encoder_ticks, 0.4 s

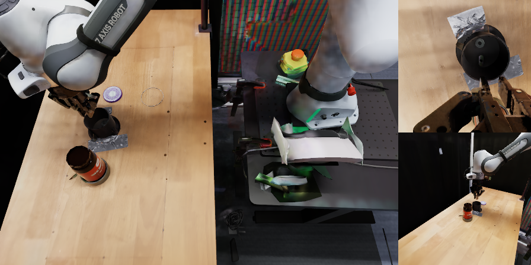R joints 0 33 13 -96 -8 129 -70, 666 128 133, 0 0 -100, -100 9 0, 19. Camera 322 485 745, 3 -45 -89, -100 -6 -1
2048,2422,2192,952,1952,3518,1257,19

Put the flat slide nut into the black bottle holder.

2064,2417,2196,980,1954,3482,1277,20
